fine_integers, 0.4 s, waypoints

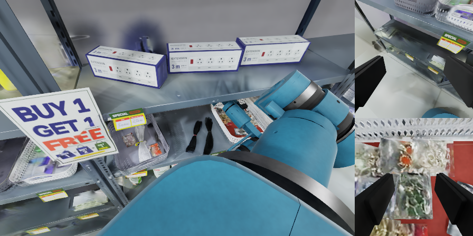R 222 -831 52, -31 -49 -81, -83 56 -1, 50. L 487 300 117, 78 0 -62, 0 -100 0, 72. Base. Head -49 46. Camera 40 -44 773, 46 -52 -72, -75 -66 0
22156,-83146,5202,12062,-22702,4046,4957,48661,29999,11723,28290,-77,13653,7200,0,0,0,-8547,7982

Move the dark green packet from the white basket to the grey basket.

22017,-82812,2542,12117,-22970,3834,5004,48664,29990,11723,28260,-58,13675,7200,0,0,-2,-8523,7979
